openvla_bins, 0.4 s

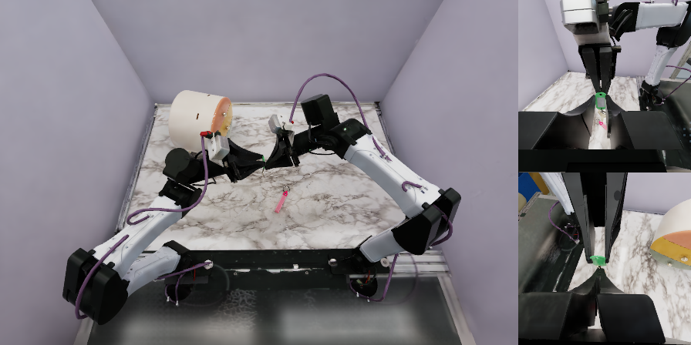R 25 -24 653, -92 36 17, -23 -83 50, 2. L -2 -35 619, 96 -28 -5, 23 85 -47, 20. Camera 852, 0 -49 -87

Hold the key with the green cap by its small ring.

128 128 128 128 128 128 0 123 130 129 136 153 114 23
